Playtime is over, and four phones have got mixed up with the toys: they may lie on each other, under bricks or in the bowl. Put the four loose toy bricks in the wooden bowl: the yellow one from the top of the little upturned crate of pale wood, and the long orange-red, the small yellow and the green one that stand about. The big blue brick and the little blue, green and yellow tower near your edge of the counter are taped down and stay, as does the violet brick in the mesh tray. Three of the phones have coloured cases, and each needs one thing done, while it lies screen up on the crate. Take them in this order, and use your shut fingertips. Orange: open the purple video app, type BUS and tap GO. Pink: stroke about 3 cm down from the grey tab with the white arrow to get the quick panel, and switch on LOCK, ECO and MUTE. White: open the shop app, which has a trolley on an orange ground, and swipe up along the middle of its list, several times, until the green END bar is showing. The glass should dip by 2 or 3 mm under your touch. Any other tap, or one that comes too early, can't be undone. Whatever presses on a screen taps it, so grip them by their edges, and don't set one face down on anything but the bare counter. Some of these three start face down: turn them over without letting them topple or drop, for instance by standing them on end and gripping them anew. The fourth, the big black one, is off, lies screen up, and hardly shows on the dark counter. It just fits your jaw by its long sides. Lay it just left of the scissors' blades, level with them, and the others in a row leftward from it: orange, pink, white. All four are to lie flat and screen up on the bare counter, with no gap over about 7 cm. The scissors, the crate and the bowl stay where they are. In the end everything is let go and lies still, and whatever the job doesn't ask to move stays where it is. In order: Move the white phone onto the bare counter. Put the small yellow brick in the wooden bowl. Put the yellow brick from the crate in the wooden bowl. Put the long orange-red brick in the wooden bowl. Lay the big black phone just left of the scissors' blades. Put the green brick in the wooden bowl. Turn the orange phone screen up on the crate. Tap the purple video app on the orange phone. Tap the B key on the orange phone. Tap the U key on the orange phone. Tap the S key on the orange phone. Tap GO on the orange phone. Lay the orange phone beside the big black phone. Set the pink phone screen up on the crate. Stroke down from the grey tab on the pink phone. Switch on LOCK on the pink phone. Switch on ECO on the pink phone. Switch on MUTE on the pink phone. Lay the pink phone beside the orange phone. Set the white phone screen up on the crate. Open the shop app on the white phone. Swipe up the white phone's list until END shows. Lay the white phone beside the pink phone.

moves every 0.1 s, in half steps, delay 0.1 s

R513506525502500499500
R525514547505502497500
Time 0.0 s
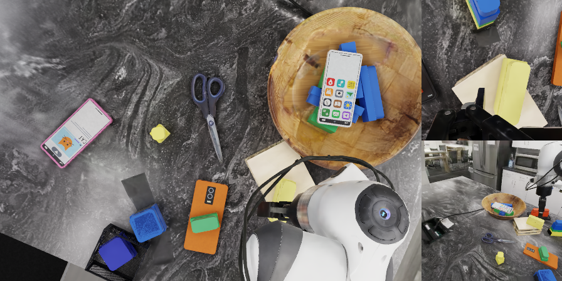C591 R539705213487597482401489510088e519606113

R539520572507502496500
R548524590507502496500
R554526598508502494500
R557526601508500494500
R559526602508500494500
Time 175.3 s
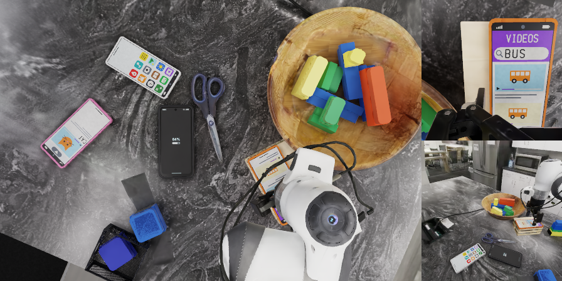C591 R538722224499600499411499454088e521606117

hold
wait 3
R501510498
R501520498
R501520498
R500524500
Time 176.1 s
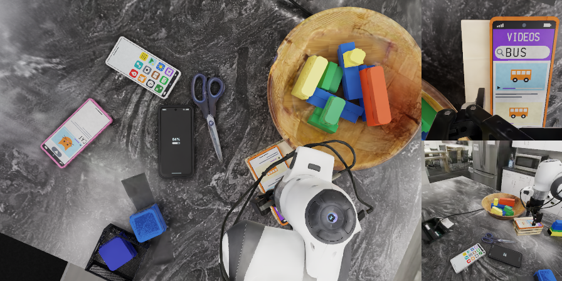C591 R538722224499600499411499454088e521606118

R500524500
R501524498
R499518496
R499518496
R497520495
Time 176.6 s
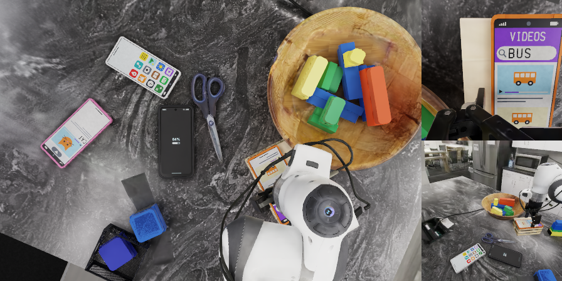C591 R538726225500600498411499454088e521606120

R497522495
R498518493
R497512495
R497508495
R497504495
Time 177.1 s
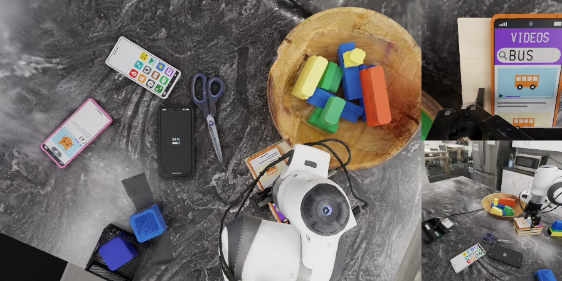C591 R538728225500600498411499454088e521606122

R497504495
R497504495
R497504495
R497502495
R499498496
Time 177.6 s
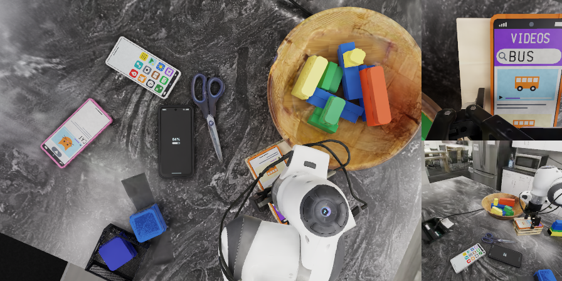C591 R538729225500600499411499454088e521606122

R499496498
R499494498
R499494498
R499496498
R499496498
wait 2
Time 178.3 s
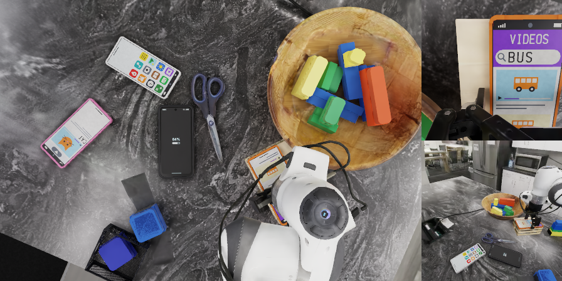C591 R538729224500600499411499454088e521606121

hold
hold
hold
R498502499500498500460
R498502499500498500460
R498500499500498500460
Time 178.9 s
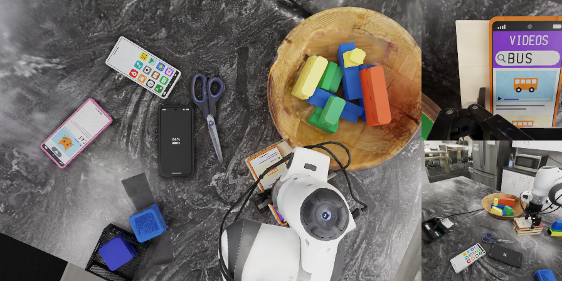C591 R538729224500600499411499454081e521606121

R498500501500498500460
R498500501500498500460
R498500501500498500460
hold
hold
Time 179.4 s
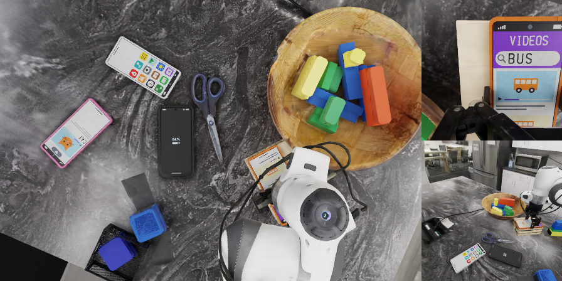C591 R538729224500600499411499454076e521606120

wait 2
R500494500
R500486500
R502462501
R502438501
R504414499
R504398501
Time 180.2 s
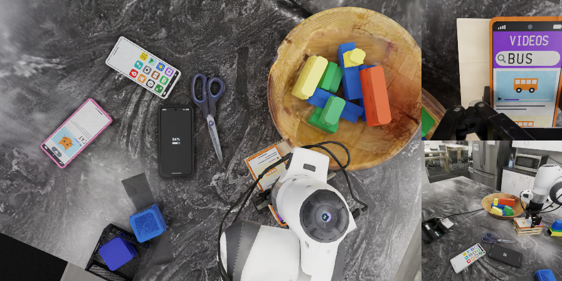C591 R538725224500600500412499453076e521606118

R488402505498504499490
R472414510498506499490
R446450519498512499490
R425484525498516499490
R413508530496520501490
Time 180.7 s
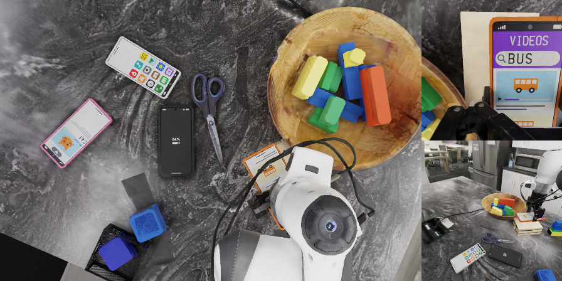C591 R533712226499600501411500454076e520606112

R436512524496516501490
R438518531496518499490
R438522540498520499490
R425524548498520499490
R439520542500516500490
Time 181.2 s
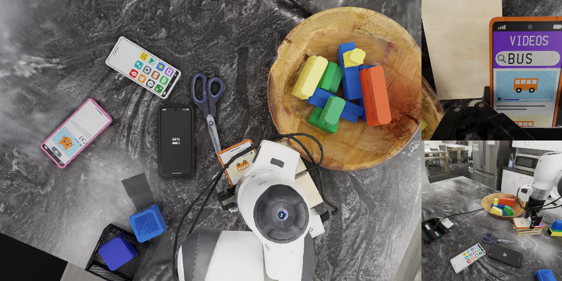C591 R519714228500600500408499460076e518606115

R436522545500518500490
R432524546500520500490
R420526549499520502490
R437520543499516502490
R434522545498516501490
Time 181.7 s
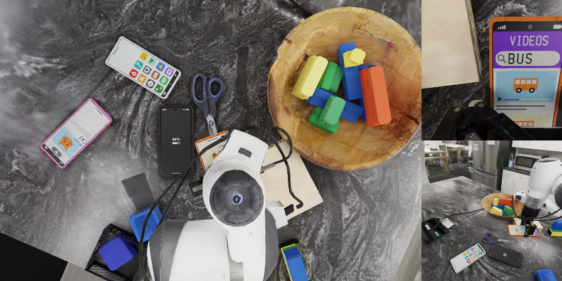C591 R506718232500600500406500467076e517606122

R429524547498520501490
R418528550499522502490
R432524544500518500490
R430526544500516500490
R428526545500518500490
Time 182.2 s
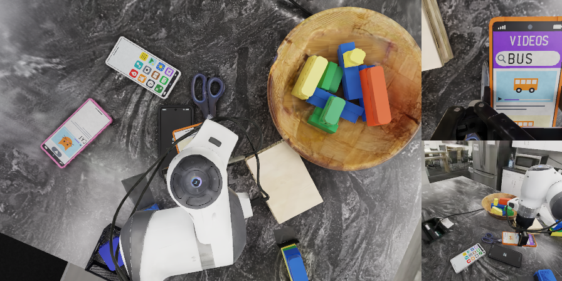C591 R493722237499600499403499475076e515607129

R420528551500520500490
R437522543498516499490
R436524545499516498490
R433526549499516498490
R424530552501518498490
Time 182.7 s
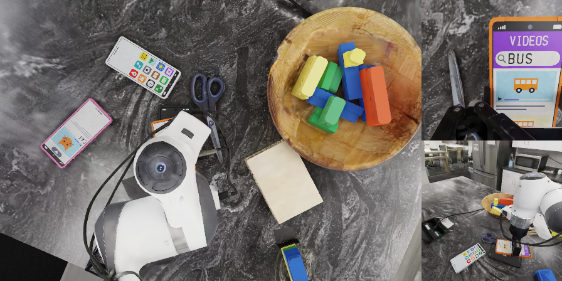C591 R480726241498600499402498482076e513608137

R440526547501514496490
R435528547501516496490
R432530551501518496490
R424530552501518496490
R438526546501514498490
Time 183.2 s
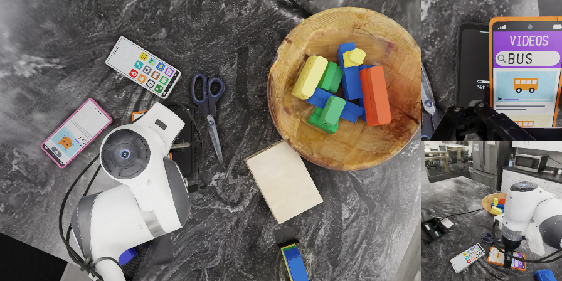C591 R467730245498600499401498490076e510611146

R443530543501514498490
R454530542501514496490
R458530542501512496490
R466524536501510496490
R478526531501508498490
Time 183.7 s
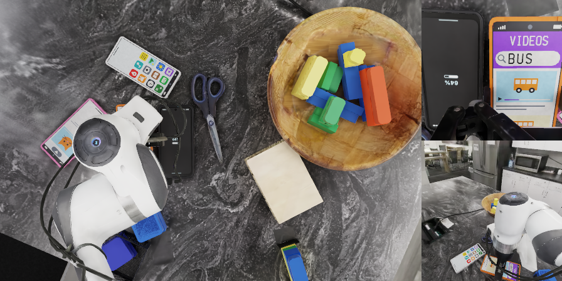C591 R457734249498600499400498496076e507615153

R487528528501508498490
R492528527501506496490
R495524524503506497490
R496522522503506497490
R496522520503506497490
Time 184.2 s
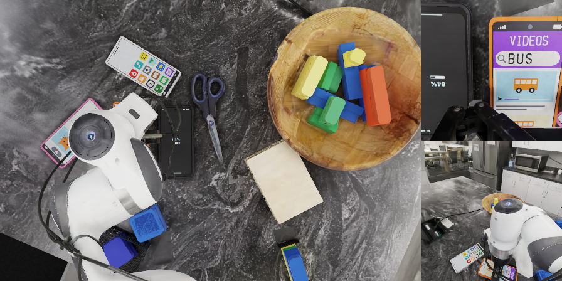C591 R455738250498600498400498497076e505617157

R499522518
R499524518
R501522519
R501516517
R501512517
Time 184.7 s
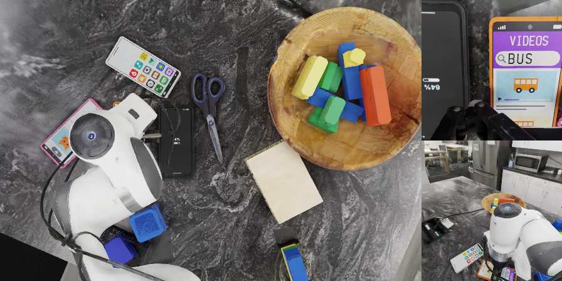C591 R454741250498600498400498498076e505618158

R501508517
R501506517
R501506517
R502506515
R500504513
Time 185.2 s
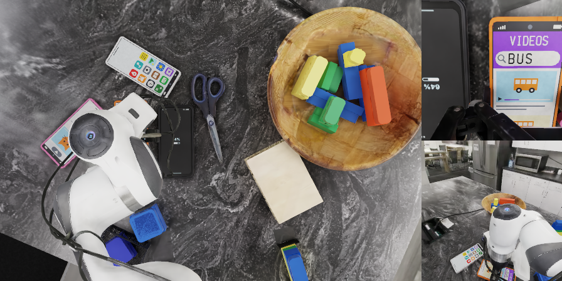C591 R454742251499600499400499499076e505618159

R500504508
R501500504
hold
hold
hold
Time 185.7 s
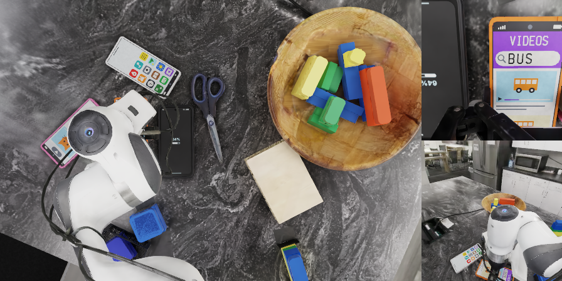C591 R454743253500600500400500500076e504619160

R503498497
R503498497
R503498497
R503498497
R501498496
R501498496
R501498496
R501498496
R501498496
R501498496
R501498496
R501500496
R501500496
R503502497
R503506497
R503508497
R501508498
R500508500
R500506500
R499506502
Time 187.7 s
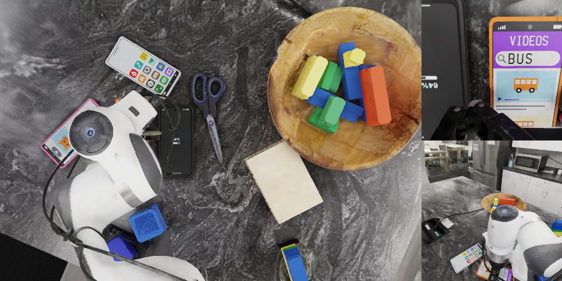C591 R454743252500600499400500500076e505619160

R499504502
R499504502499498502514
R499504502499500502512
R499504504499498502512
R497504503499498502506
R496504501
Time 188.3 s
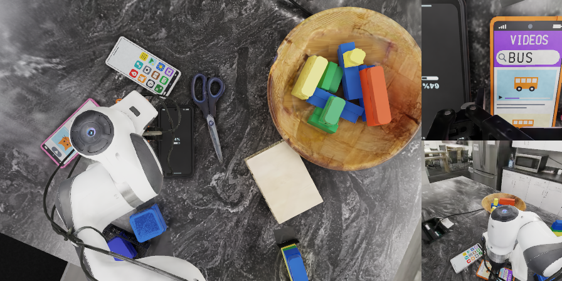C591 R455743252500600499400500500088e505619161

R496504501
R496504501
R498504501
R498504501
R498504501
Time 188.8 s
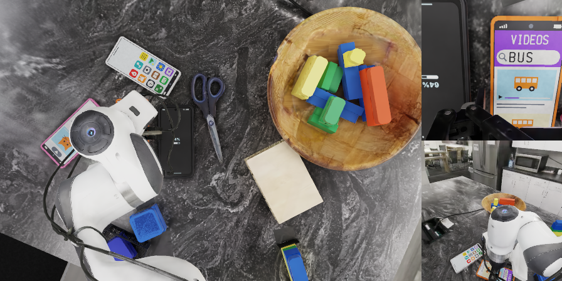C591 R455743252500600499400500499088e505619161

R496504501
R496490501
R496476501
R489454501500508500500
R484432499500512500500
R466438494499528498500
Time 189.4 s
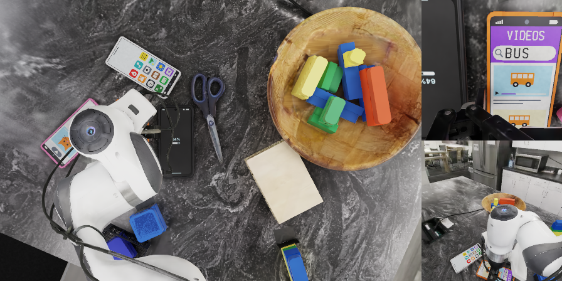C591 R453742253498600500400498499088e504619161

R449450489497542497500
R435468487497552497500
R427484486497556497500
R426492490495558496500
R428500497495558496500
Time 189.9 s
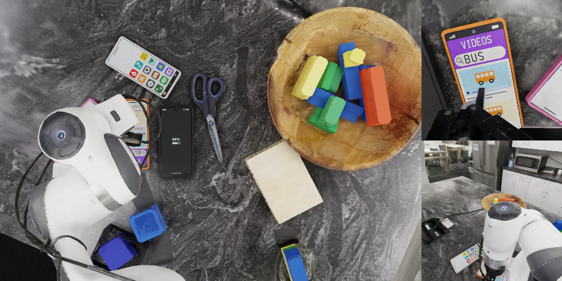C591 R443735253497600501403497524088e502619159

R430502502495560494500
R432504504495558494500
R452502506495544494500
R458502506495538494500
R465500506498536493500
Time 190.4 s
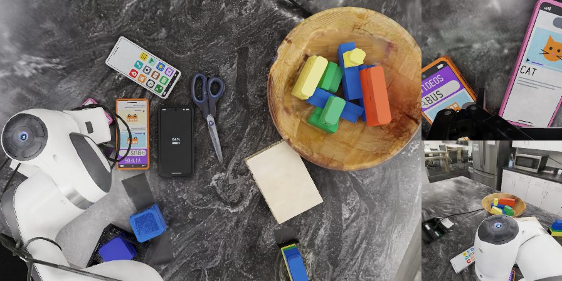C591 R430736252496600501415497553088e497622162

R467498505498534493500
R470498501498530493500
R477504501498524493500
R485508502498520493500
R491512502498516493500
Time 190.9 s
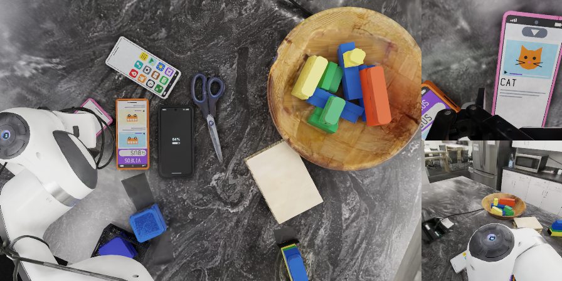C591 R423737252496600501425497566088e493625164

R493512502498514493500
R493512502498512493500
R493510502498512493500
R497504503500510494500
R499500504500508494500
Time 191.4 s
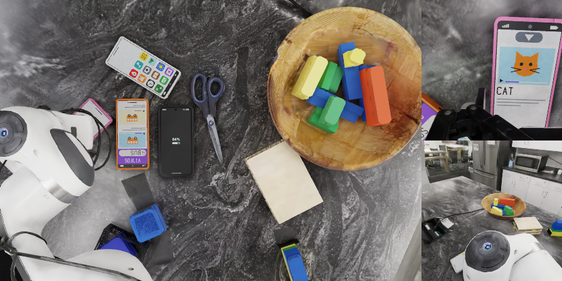C591 R422740252497600500428498570088e492627165

R501496502500506494500
R501494502500506494500
R502496501500506494500
R502496501500506494500
R501496498500504494500
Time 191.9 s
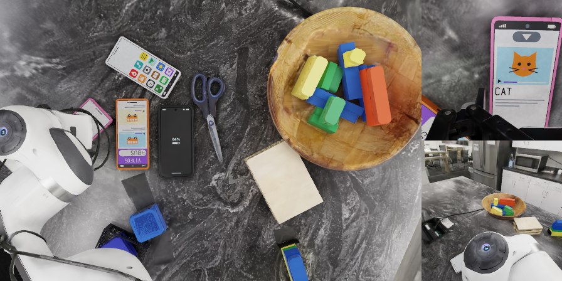C591 R422740253497600500430498571088e491627165

hold
hold
R503500503
R505502504
R505502504
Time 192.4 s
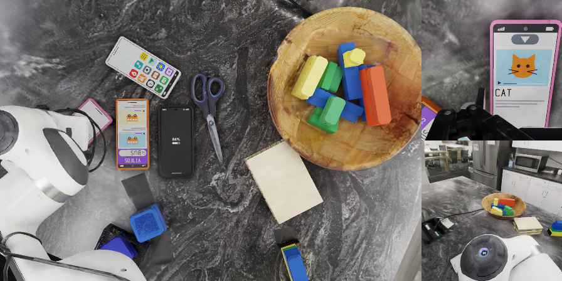C591 R421739252499600499431500572088e490627165

hold
hold
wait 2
R498506499
R498512501
R498518501500502500500
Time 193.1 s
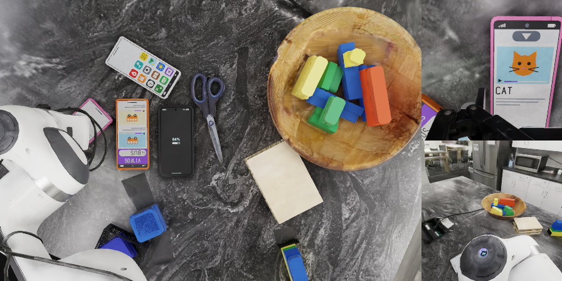C591 R422740253500600500431500572088e490628165

R496516501
R495516503
R495516503
R497518503
R495514503
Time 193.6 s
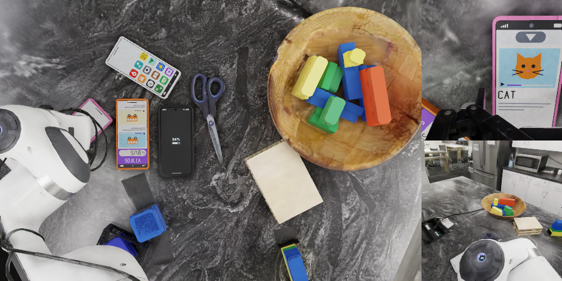C591 R422743252501600499431502573088e489629166

R494510505
R494506505
R494504506
R494502506
R494502506
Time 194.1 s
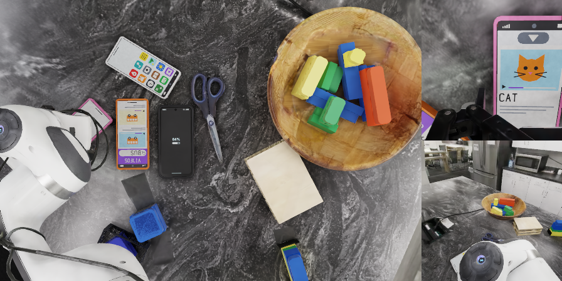C591 R422744252501600498431502573088e489629167

R497502503
hold
hold
hold
R503502497
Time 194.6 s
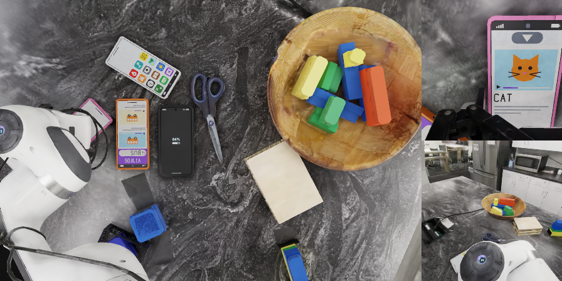C591 R421744253500600500431500573088e489629167

R503500497
hold
hold
hold
hold
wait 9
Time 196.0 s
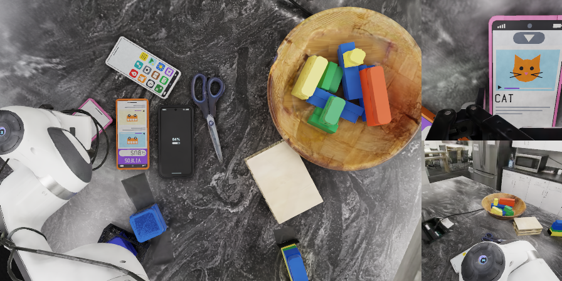C591 R422744253500600500431500573088e489629167

hold
hold
hold
R500500500500500500460
R500500500500500500460
R500500500500500500460
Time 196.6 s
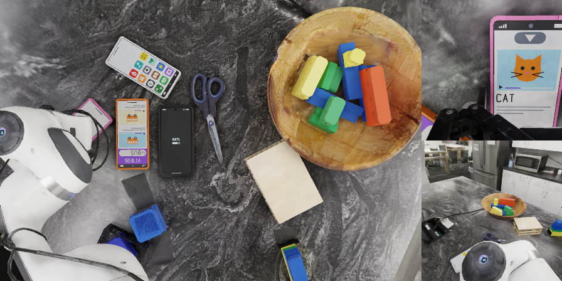C591 R422744253500600500431500573081e489629166

R500502500498500499460
R500502500500500500460
R500502500500500500460
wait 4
R500494500
R500488500
R502462499
R504438499500498500490
